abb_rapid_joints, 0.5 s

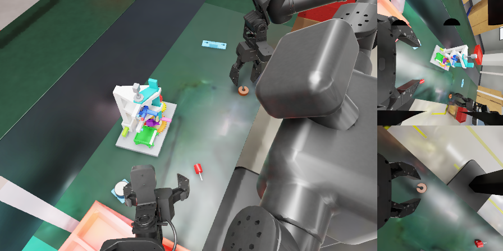R joints -75 -101 102 -109 12 -34 63, 239 -420 61, -11 13 -99, 72 70 2, 68. L joints -41 102 -58 -153 77 27 2, 297 136 190, 40 -58 -71, -82 -57 0, 108. Camera 101 321 886, 25 -46 -85, -88 -47 0
T_ROB_R: MoveAbsJ [-74.6,-100.9,101.9,-109.4,12.1,-33.5,63.5], vmax, fine, tool0;
T_ROB_R: g_MoveTo 68.0;
T_ROB_L: MoveAbsJ [-41.5,102.0,-58.3,-153.2,77.5,27.1,2.0], vmax, fine, tool0;
T_ROB_L: g_MoveTo 107.8;

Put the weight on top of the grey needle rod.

T_ROB_R: MoveAbsJ [-73.7,-99.7,103.3,-108.6,13.6,-32.7,61.6], vmax, fine, tool0;
T_ROB_R: g_MoveTo 69.7;
T_ROB_L: g_MoveTo 107.7;
